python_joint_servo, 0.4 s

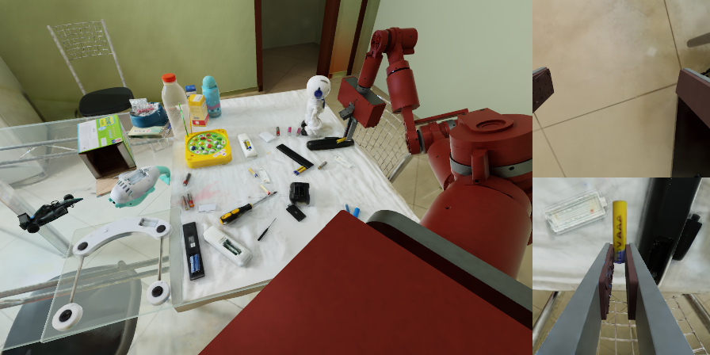R joints 150 -30 -89 -58 32 124 -100, 404 -739 78, 7 -3 -100, 90 -43 7, 8. L joints -55 -82 105 -80 12 32 -26, 196 435 -409, 25 0 -97, 0 -100 0, 94. Torso joints 562. Base. Head -46 45. Camera 95 -42 585, 51 -50 -70, -71 -71 -1
right.servo_j([2.619, -0.527, -1.546, -1.020, 0.563, 2.161, -1.739])
right.gripper.move(0.008)
left.servo_j([-0.968, -1.439, 1.834, -1.393, 0.216, 0.550, -0.453])
left.gripper.move(0.094)
torso.move(0.562)
base.move(0.000, 0.000, 0.000)
head.move(-0.801, 0.779)

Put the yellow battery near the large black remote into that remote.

right.servo_j([2.675, -0.520, -1.564, -0.924, 0.517, 2.110, -1.746])
right.gripper.move(0.000)
head.move(-0.799, 0.779)
